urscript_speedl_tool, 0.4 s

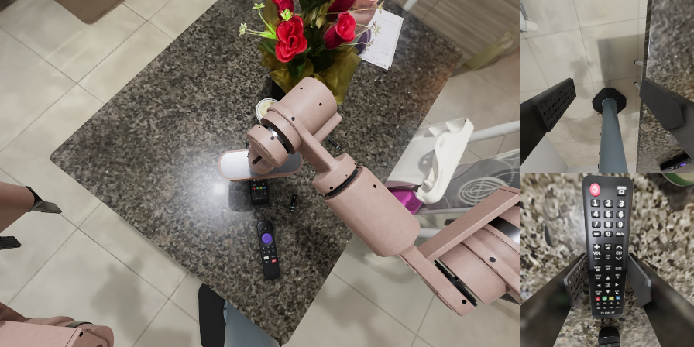R 58 601 148, 6 99 14, 99 -7 11, 45. L -388 531 14, -1 100 2, 69 -1 73, 82. Camera 625, 11 97 23, 99 -11 0

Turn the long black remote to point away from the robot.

speedl(in_tool([0.000, -0.001, 0.003, -0.01, -0.01, 0.01]), a=5) # right
rq_move(73) # right
speedl(in_tool([0.000, 0.000, 0.000, 0.00, 0.00, 0.00]), a=5) # left
rq_move(1) # left
